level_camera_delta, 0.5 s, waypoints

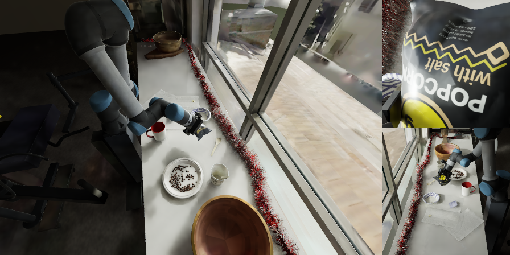R 34 717 603, 38 83 41, -56 56 -61, 67. Camera 836, 0 77 64, 100 0 0

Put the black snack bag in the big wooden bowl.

R499458501500512500499
